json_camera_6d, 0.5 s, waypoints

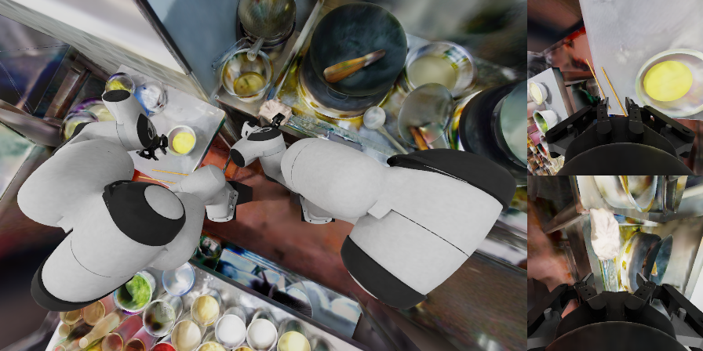R 71 -231 760, 48 -54 69, 32 -63 -71, 85. L -489 -99 772, -18 42 89, 59 -68 44, 35. Camera 864, -7 -12 -99
{"right": {"position": [0.071, -0.231, 0.760], "rotation": [-0.815, -0.565, 0.128, 0.323, -0.627, -0.709], "gripper": 0.085}, "left": {"position": [-0.489, -0.099, 0.772], "rotation": [-0.790, -0.601, 0.119, 0.585, -0.682, 0.438], "gripper": 0.035}}

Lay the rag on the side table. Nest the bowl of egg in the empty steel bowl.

{"right": {"position": [0.053, -0.216, 0.836], "rotation": [-0.885, -0.452, 0.112, 0.120, -0.454, -0.883], "gripper": 0.085}, "left": {"position": [-0.434, -0.163, 0.783], "rotation": [-0.633, -0.762, 0.134, 0.739, -0.544, 0.398], "gripper": 0.035}}
